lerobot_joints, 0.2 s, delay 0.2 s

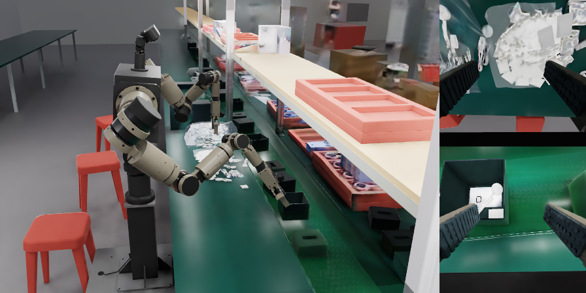R joints 140 -106 67 72 -12 -88 -148, 561 -320 84, 58 -2 -81, -9 -99 -4, 76. L joints -128 -72 120 -116 -42 133 -49, 378 453 130, -3 2 -100, 1 -100 -2, 76. Camera 93 -1769 858, 13 93 -34, 99 -14 0
{"right_j1.pos": 140.3, "right_j2.pos": -106.4, "right_j3.pos": 67.4, "right_j4.pos": 72.5, "right_j5.pos": -12.3, "right_j6.pos": -88.1, "right_j7.pos": -148.4, "right_grip.pos": 100, "left_j1.pos": -128.1, "left_j2.pos": -71.6, "left_j3.pos": 119.7, "left_j4.pos": -116.3, "left_j5.pos": -41.8, "left_j6.pos": 132.7, "left_j7.pos": -49.1, "left_grip.pos": 100}

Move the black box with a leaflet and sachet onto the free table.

{"right_j1.pos": 153.0, "right_j2.pos": -108.7, "right_j3.pos": 67.1, "right_j4.pos": 55.6, "right_j5.pos": -6.0, "right_j6.pos": -90.6, "right_j7.pos": -146.0, "right_grip.pos": 100, "left_j1.pos": -128.1, "left_j2.pos": -71.6, "left_j3.pos": 119.7, "left_j4.pos": -116.3, "left_j5.pos": -41.8, "left_j6.pos": 132.7, "left_j7.pos": -49.1, "left_grip.pos": 100}
